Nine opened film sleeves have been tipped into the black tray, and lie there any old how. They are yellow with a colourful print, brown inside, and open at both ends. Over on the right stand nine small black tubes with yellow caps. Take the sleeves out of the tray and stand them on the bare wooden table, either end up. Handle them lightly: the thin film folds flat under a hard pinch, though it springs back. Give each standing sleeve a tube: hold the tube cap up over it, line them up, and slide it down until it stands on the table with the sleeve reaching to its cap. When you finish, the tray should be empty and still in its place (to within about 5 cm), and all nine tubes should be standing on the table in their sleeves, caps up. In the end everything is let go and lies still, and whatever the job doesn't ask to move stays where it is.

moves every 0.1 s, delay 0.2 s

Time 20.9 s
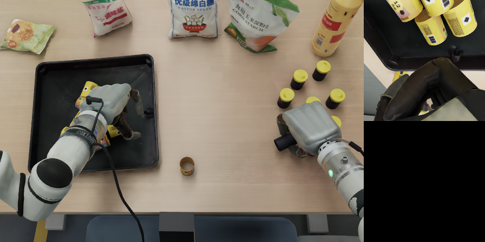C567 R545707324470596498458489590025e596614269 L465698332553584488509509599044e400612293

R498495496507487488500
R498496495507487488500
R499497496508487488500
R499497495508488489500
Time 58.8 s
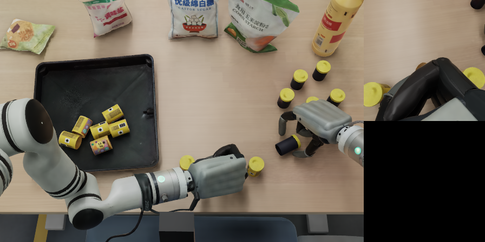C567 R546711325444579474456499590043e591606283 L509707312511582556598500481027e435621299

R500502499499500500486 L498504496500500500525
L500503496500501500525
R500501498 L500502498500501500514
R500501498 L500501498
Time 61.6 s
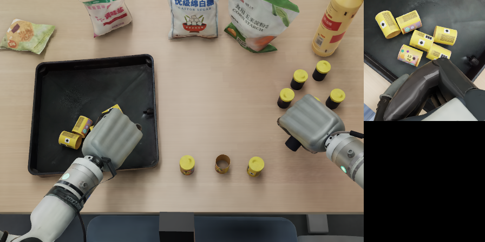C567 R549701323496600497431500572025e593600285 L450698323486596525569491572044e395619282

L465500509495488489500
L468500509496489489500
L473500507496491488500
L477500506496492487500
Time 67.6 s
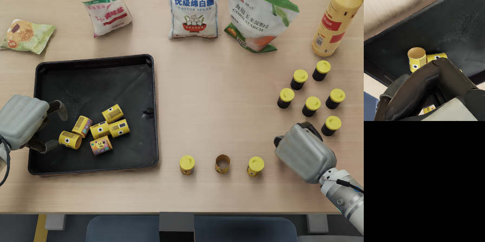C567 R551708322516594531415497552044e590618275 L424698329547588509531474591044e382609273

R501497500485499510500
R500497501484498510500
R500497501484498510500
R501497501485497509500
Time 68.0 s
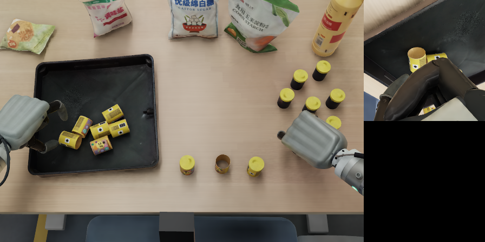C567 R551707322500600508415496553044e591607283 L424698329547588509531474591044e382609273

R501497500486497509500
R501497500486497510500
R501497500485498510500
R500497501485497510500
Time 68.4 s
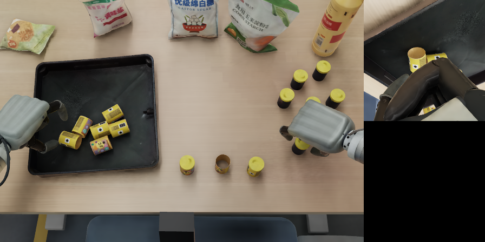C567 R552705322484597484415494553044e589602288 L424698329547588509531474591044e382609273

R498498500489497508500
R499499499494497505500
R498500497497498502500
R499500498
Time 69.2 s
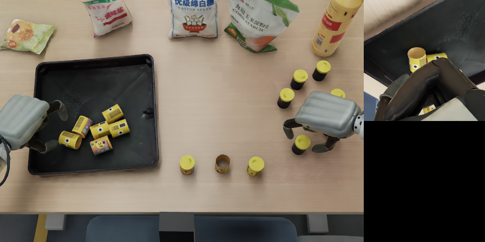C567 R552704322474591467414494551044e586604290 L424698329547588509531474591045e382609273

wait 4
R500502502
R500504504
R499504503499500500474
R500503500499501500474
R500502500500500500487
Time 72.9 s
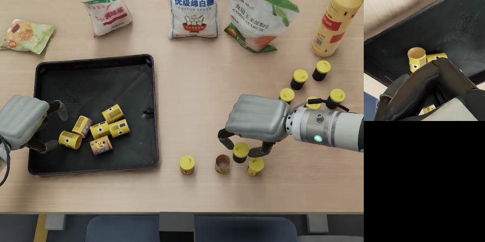C567 R517691314479590462407494536029e575587302 L424698329548588509531474591045e382609273

R499499502
R499499502
R499499502
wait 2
R492500500 L499507498
R485500499 L497514496
R480502496 L498517495
R481503497 L500514497
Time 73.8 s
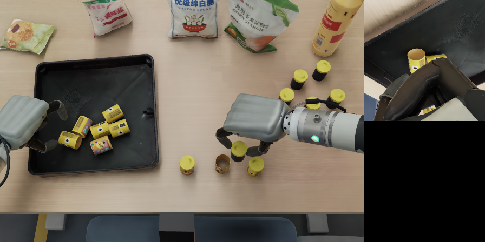C567 R516691315479591463407494537029e575587302 L423699329548588509531474591045e382610273

R488502497 L502508499
R494504498 L502508499
R498508499 L501509500
R499508499 L501511500
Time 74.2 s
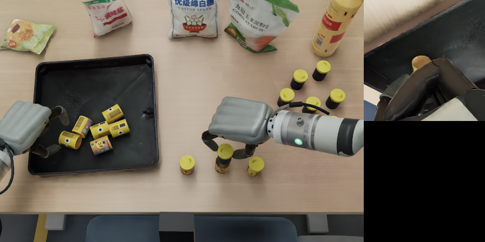C567 R510692314479590463407493537029e572589303 L423704328547588509532474591045e384615272

R500506499 L501510499
R500503499 L501508498
R500503500 L501508499
R500505500 L501509500
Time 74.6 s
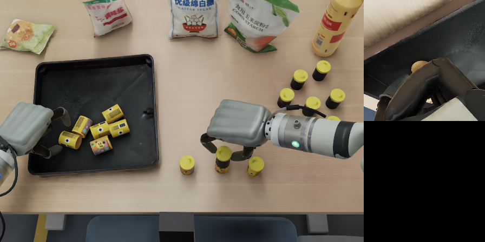C567 R509694313479590463407493536029e572591303 L423707329547588509531473591045e386617271

R500504499 L502506499
R500503499 L502504498499500500478
R500504499 L501503498499500500478
R500503499 L500503498499500500490
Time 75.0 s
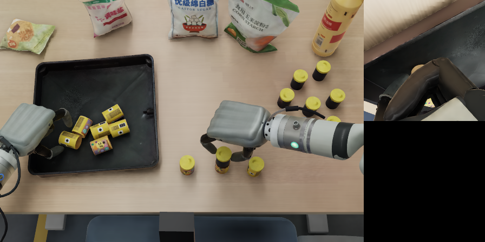C567 R509695314479591463407493537029e572592303 L423709329548588509531474591039e387619271

R500502499 L500503498
L500503498
L500504498
L500504498
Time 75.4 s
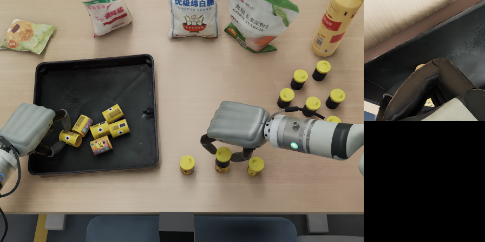C567 R509696314479591463407494537029e571593303 L423708329548587509531473591027e387619271

L500503498
L500503498
L500503498
R500505499 L500494497
R500511499500499500500 L500485496
R500514499 L501475498500501500500
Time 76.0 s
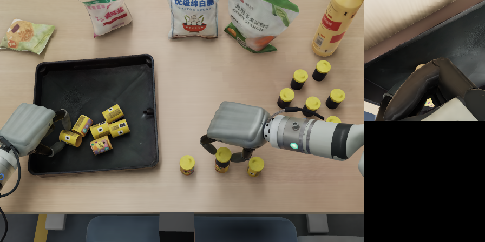C567 R509697314479590463407493537029e571594303 L424708329548587509531474591027e387618271

R500515499 L501471500501502500500
R500514499 L511474501501507501500
R500513499 L520480500501512502500
R500508500500500500526 L527487500501515502500
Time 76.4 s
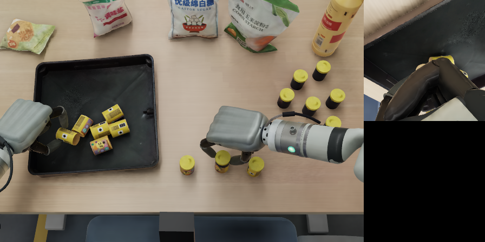C567 R509702314479590463407493536029e571599302 L425700328547588507534474590027e383610273

R500504499500500500526 L527492500501515503500
R501503499500500499514 L529496501501514504500
R501502499500500499505 L530497501502514505500
L530498500503515505500
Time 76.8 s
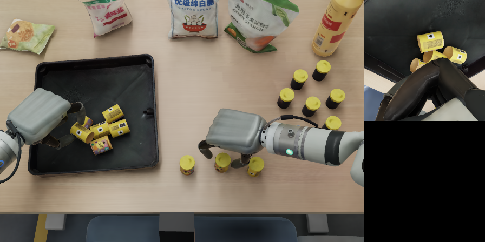C567 R509705313479590463407493536043e570601302 L436695328544590498554475581027e384604281

R500499499 L530499500503514505500
R503490503 L530499501503513505500
R506483507 L532499500503513505500
R515485516500503500500 L532499500505513506500
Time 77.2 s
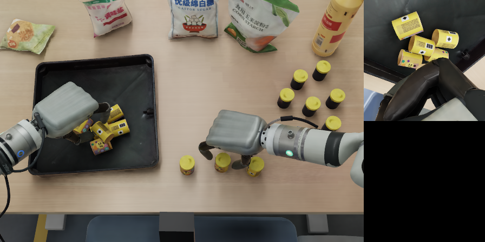C567 R510704313479590463407494536043e570601302 L446695328537593495568477569027e388602287

R521492521500506500500 L533499500506513506500
R526497525501508499500 L533498500506511506500
R526498524501508499500 L532498501507510506500
R526499525500508500500 L533498499507510506500
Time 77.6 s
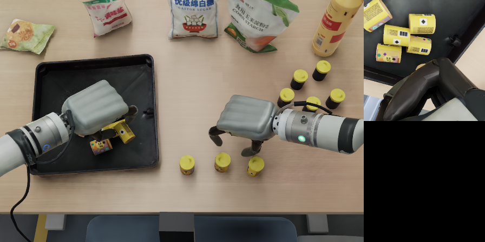C567 R517700321477590464410494543043e573596302 L459695329525597497583480552027e394601294

R526499525500508500500 L533499499508509507500
R526499524501508499500 L533500499509508506500
R526499524501508499500 L533500498509508506500
R526500525501509500500 L529501498510507506500
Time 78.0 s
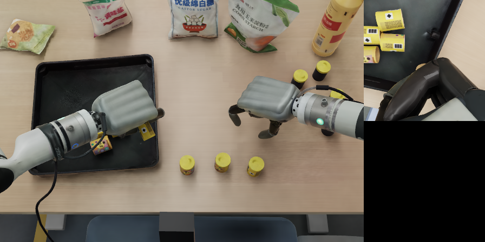C567 R525699330473590466415494552043e575596300 L470695330515599506590484540027e399601298

R526500524501508500500 L527501497510506505500e510513501
R522500520500508500500 L522503497510505505500e509515499
R518500517500508499500 L519503497510504505500
R516500514500508499500 L515504497511504505500
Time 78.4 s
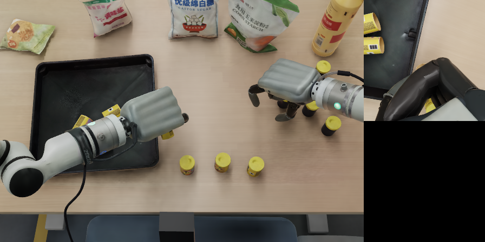C567 R535699340469590470421493561043e578596299 L480695330506598521595488529027e404605300

R514499514500509500500 L515503498511504505500
R512500512500509500500 L512505499512503505500
R510500510500509500500 L510505499512502504500
R508499508500508500500 L508506498512502504500
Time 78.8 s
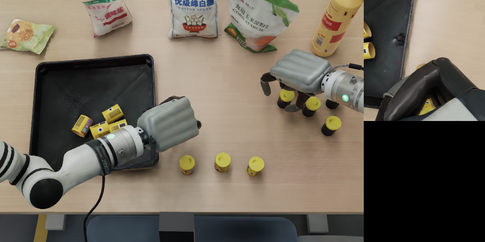C567 R541699346466591474430494571043e579596298 L485697330498592539598494520027e409612299

R507499507500508500500 L506507498512502505500
R504499504500506500500 L504504498507501503500
R504500503500505501500 L503504498506500502500
R505500505500506501500 L502504501509500503500
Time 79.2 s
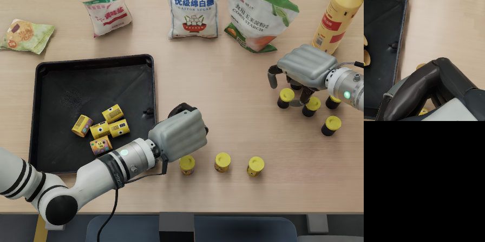C567 R544699348464591478437494578043e580596298 L488699329494585552599497516027e412619296

R505500505500505500500 L504505498508501502500
R504499504500504500500 L505504498505501501500
R505499505500503500500 L504504500504500501500
R505499504 L503504500503500501500
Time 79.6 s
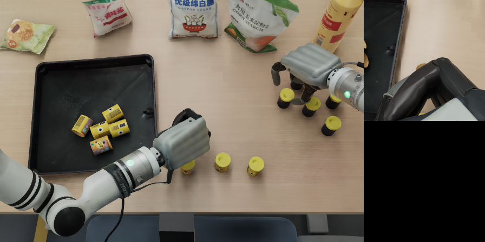C567 R545699350462590480442494581043e581596297 L489701330491579561599499515027e414622294

R503500502 L502502499
hold
hold
hold
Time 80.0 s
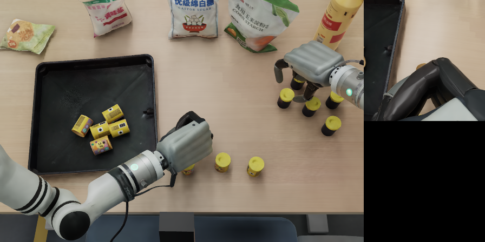C567 R546699351462590481444494582043e581597297 L490702330490577563599500515027e416625292

R501508500 L501506500
R502516500 L501514500
R500517498 L501515499
R500512497 L501512499
R500506498500501500475 L502508495
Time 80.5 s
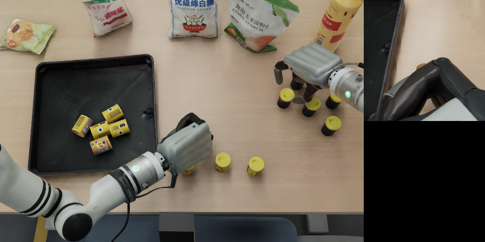C567 R547703351462590481444494582043e580600296 L490706330490577563599500515027e418627291

R501503499500501500475 L501505492
R500501500500501500487 L502504490
L502503491
L501503494500500500525
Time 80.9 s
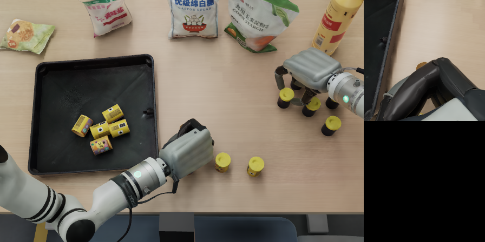C567 R547705351462591481444494583029e580602296 L490708327490577563599500515027e419629289

L500502497500500500525e496504493
R499497499 L500501500501500500514e495503494
R499492499
R500486501 L499500501
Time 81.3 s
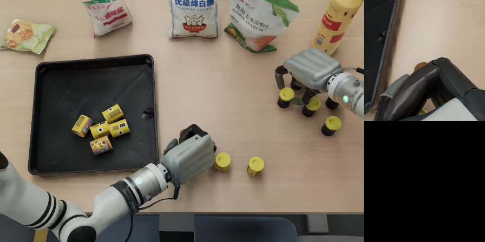C567 R547705351462591481445494583029e580601296 L491709326491577564599500515044e418630287

R500483503 L500499500
R497483502 L500494500
R495483501500499500500 L500490501
R491485500500497500500 L499487501498499500500
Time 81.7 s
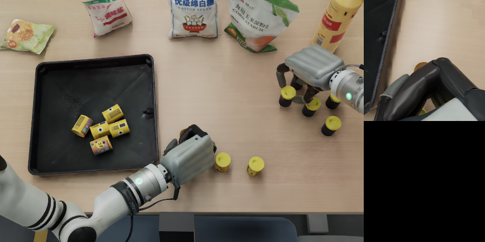C567 R547700350462591481445494583029e581597297 L491708325491576564599500515044e418630287

R489488498501497500500 L498487501497499500500
R486491496501496500500 L495488501491498499500
R485492496500496501500 L491490502485497499500
R484492497501496500500 L488491503483495498500
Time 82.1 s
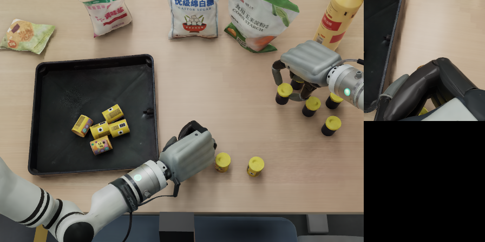C567 R543695348463591479441495581029e581592298 L490704325490580559599500517044e414626290

R484493496501496500500 L487493503483495498500e483475512
R484494496500496501500 L487495502483494498500
R485495497501496500500 L486495503483493498500
R484496496501496500500 L487496502483492498500
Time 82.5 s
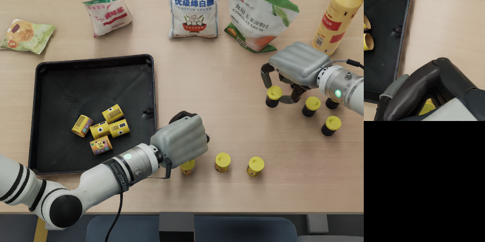C567 R537693346464590477437494578029e580590299 L485701325489593535597502524044e408616295

R483496496500496501500 L486496502484491497500
R483496496500496500500 L487497502485490496500
R483497495500495500500 L486497503486490497500
R483497495500496501500 L485498502486489496500
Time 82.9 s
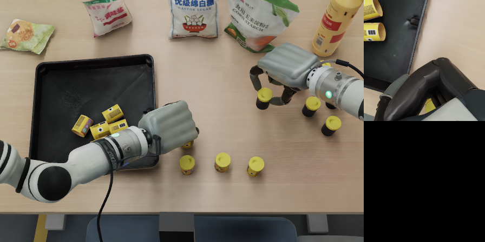C567 R532692345465591476433494574029e578589300 L481701325491599514594504534044e404609297

R484497495500496500500 L486498502486488495500
R482497494500496500500 L485499502487487495500
R483497495500496500500 L485498502488486495500
R483497495500496501500 L485499501489486495500
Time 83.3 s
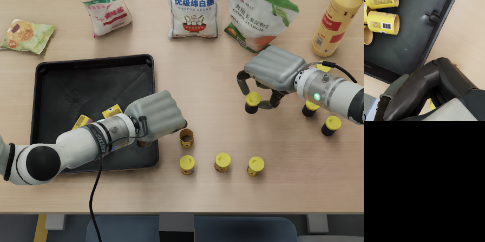C567 R525691342467591474429494570029e576588301 L475700325499599490586506550044e399604296

R483497495500495501500 L485499501489485494500
R483498494501495500500 L485499501490485493500
R483498494500496500500 L485499501491484493500
R483497494500496501500 L485500501492484494500
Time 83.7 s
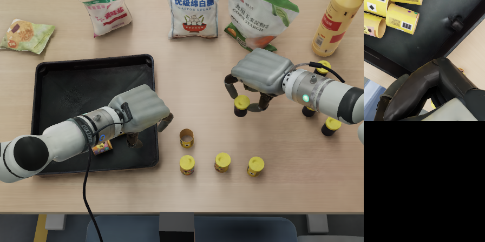C567 R519691340469591472424494565029e574587303 L470700326512596475575508566044e394603293

R484497495500496500500 L486499501493483494500
R484497494500495500500 L486499502494483493500
R484497495500496500500 L486499501494483493500
R486498496500496500500 L485499501495482493500
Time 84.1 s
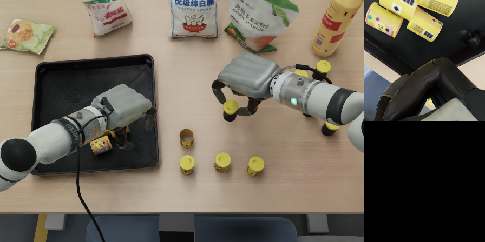C567 R513690337470591470421494561029e571587304 L465699325528591470558509581044e389605288

R487498496500496501500 L486499501495482493500
R489498497501495501500 L486500500496481493500e493507485
R489498498501495500500 L487499500496481493500
R490498498500496500500 L487500499497482494500
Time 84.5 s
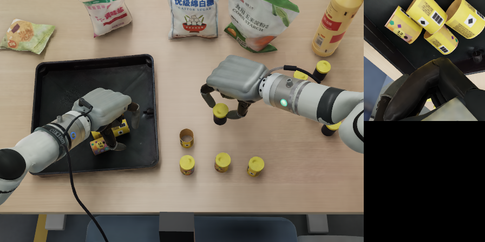C567 R508690335472590468418494556029e569586305 L459699326544586473537510592044e385607281

R491498498500496500500 L487500500498482494500
R492499498501496500500 L488499500498481493500
R492499498501495500500 L488499499498481493500
R493499499500495500500 L487500499499481494500
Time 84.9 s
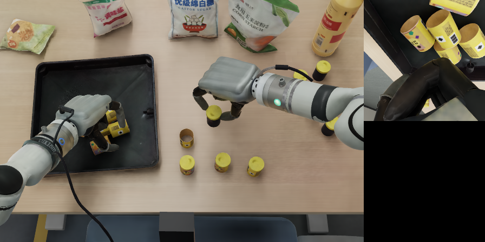C567 R505689334473590467415494552029e567586306 L454699326557580483513511598044e384612274

R494499499500495500500 L487500499500480495500
R495500498501496500500 L488499500500480495500
R495500498501496500500 L489499500500480494500
R496499499500496500500 L488499500500480495500
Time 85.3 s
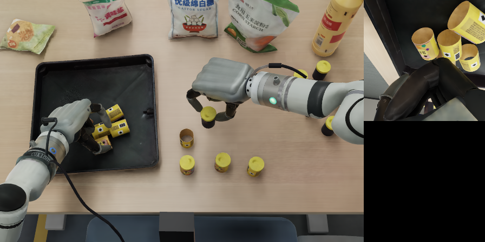C567 R502689333475590465412494547029e566586306 L448699326565576500487511599044e384618265

R496499500500495500500 L488499500501480496500
R496500499501495499500 L489499500501480496500
R495500499501495499500 L488500499501480496500
R495500499500496500500 L488499500501481496500
